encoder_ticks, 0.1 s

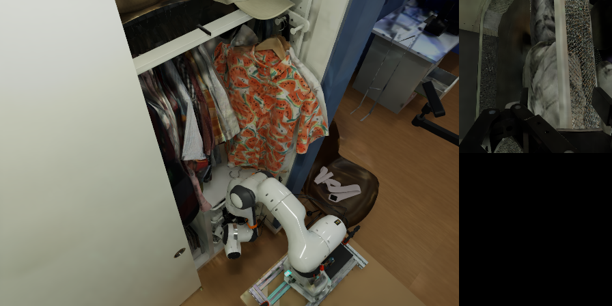R joints 0 80 13 -109 -142 101 70, 517 11 -270, 76 -48 -44, -50 0 -87, 71. Camera -71 483 1409, 45 -37 -81, -64 -77 0
2052,2961,2193,805,432,3194,2841,71

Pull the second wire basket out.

2058,3011,2184,860,437,3234,2812,70
